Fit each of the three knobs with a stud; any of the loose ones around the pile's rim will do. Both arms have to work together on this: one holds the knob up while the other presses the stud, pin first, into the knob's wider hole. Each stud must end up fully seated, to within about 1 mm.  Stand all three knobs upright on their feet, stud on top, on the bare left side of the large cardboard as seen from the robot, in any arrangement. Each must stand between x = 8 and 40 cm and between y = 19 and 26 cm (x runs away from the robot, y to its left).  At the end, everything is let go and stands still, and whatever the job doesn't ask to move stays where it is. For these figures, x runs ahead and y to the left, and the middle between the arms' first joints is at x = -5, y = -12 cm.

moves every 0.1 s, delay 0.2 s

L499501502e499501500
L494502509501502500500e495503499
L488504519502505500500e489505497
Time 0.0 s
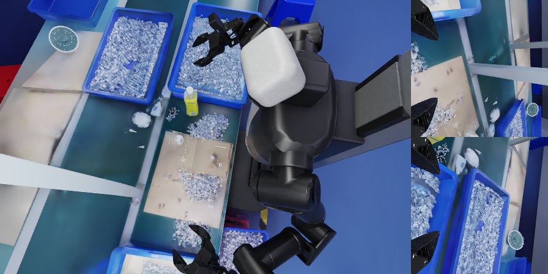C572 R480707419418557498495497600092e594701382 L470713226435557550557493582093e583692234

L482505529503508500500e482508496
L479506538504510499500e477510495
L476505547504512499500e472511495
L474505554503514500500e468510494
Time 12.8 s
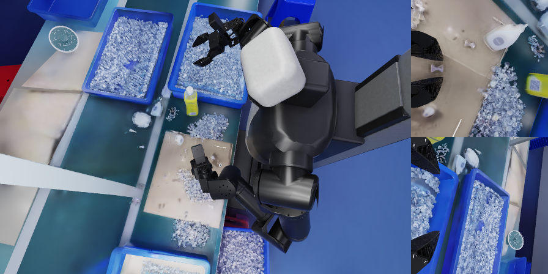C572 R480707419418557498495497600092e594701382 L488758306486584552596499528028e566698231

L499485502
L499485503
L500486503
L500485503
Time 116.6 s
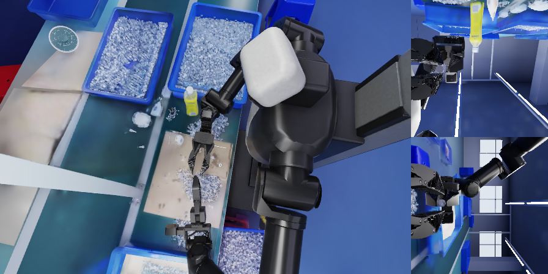C572 R488706281479492403402500521027e555694409 L487705279494476597495403476013e527651190

R511516517513496501500
R513520517516495501500
R514522517517495501500
R514521517517494501500
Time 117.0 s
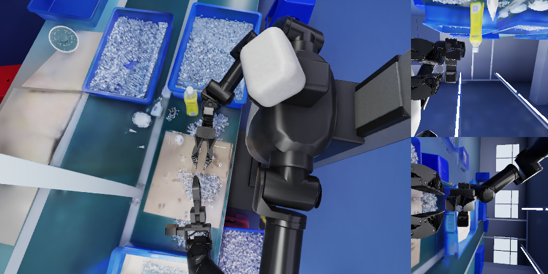C572 R493714287484511402401497515027e555689417 L487705279494476597495403476013e527651190

R514522517518494500500
R512521518517495501500e497489510
R508521518517494501500e495492507
R503522519517495500500
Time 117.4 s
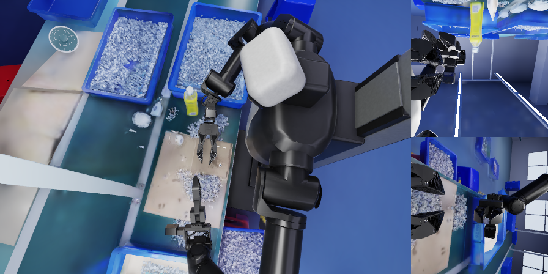C572 R499724294492536407400495506027e553683423 L487705279494476597495403476013e527651190

R494520520517495501500
R492522521517494501500
R487521521518494501500
R486522521518495501500
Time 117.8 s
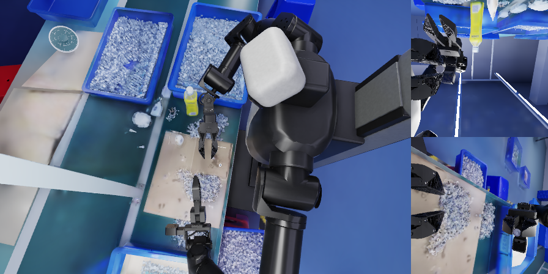C572 R499735303500559419400495497027e548680424 L487705279494476597495403476013e527651190

R485520520516495501500
R488518517513496501500
R489514514511497501500e486498492
R495508508506498500500
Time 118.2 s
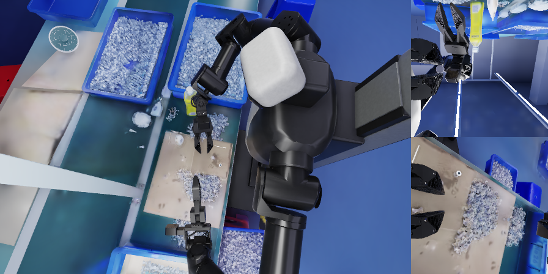C572 R494744311504576435401496489027e539677422 L487705279494476597495403476013e527651190

R495506505504499500500
R495508508506499500500
R495508508506498500500
R496506506504498500500
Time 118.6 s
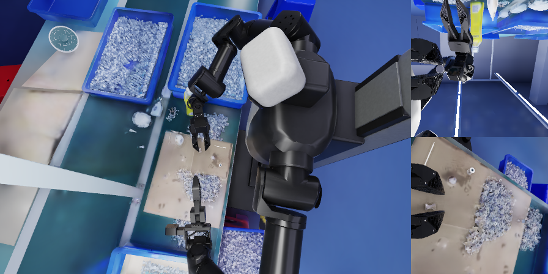C572 R492747314506581442401498487027e535677420 L487705279494476597495403476013e527651190

R496505505504499500500
R496504505504499500500
R496503504503499501500
R496504505503500501500
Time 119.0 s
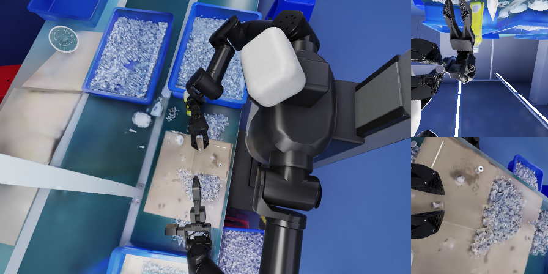C572 R491749316508584447401499484027e532676418 L487705279494476597495403476013e527651190

R498504504503499500500
R498502503
R498501502
hold
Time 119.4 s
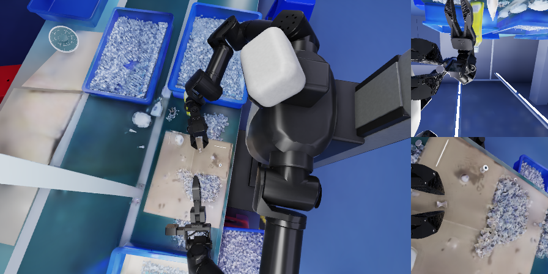C572 R491751318508586450401499483027e531675417 L487705279494476597495403476013e527651190

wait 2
R499504499 L498502499499502507490
R499509498 L495505499498503515490
R500511497 L491505498499503519490
R501511497 L491505498499504518490
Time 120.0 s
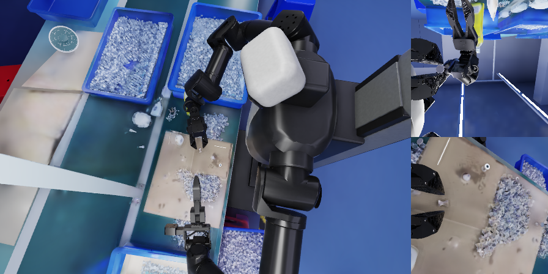C572 R490752317507586450401499483027e531676417 L487707279499477597504403477013e527653190

R501510498 L491505499498503518490
R501509498 L491504499498503518490
R501509499 L492505498498504518490
R501509499 L491505498499504518490
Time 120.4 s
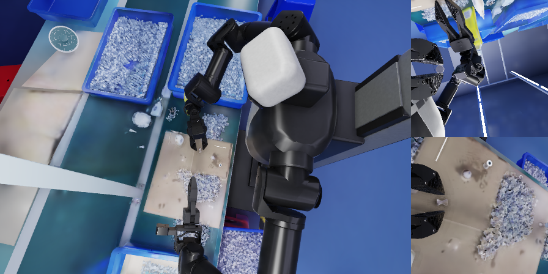C572 R490756317508587450401499483027e531677416 L484709278510481598528406479013e526656192

R501506500 L491505498499503518490
R501502499 L491505498498503518490
R501501499500500500473 L492505498498503518490
R501501500500500500473 L491505498499503518490
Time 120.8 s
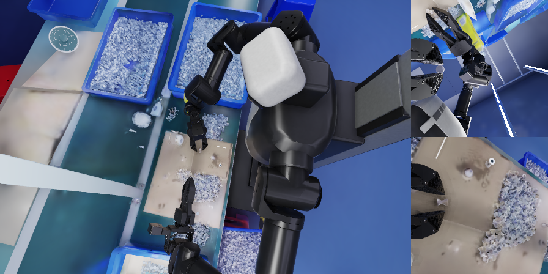C572 R490758317508586450401499483027e531678415 L482712278520487597550416478013e525659194

R501501500500500500482 L492507498499504518490
R501501500500500500490 L491508498498504518490
R501501500500500500490 L491508498498503518490
R501501500500500500490 L492508498498503518490
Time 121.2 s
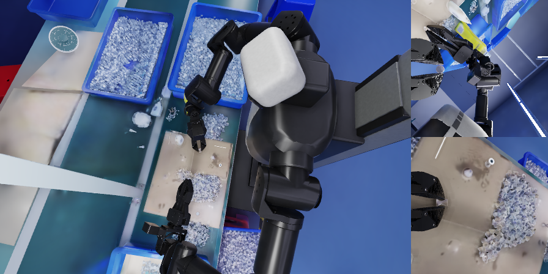C572 R490758316508586450401499483011e531678415 L479715277528495596569432477013e524662195

R501496500 L492510498498504518490
R501490500 L492510498499504518490
R500485500 L491510498499503518490
R498483499 L492510498498503518490
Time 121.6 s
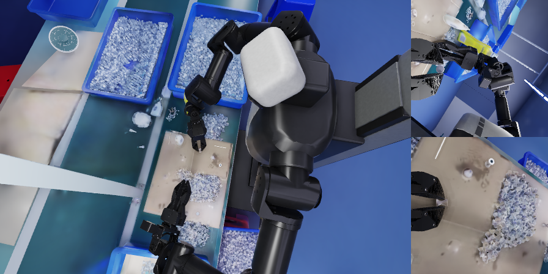C572 R491758317508587451401499483011e531677415 L476719276533506594583452473013e523665197

R497483499 L491510498498504518490
R498484499 L491510498498504518490
R496485497498501500490 L491510498499503518490
R496487495497502500490 L491510498499503517490
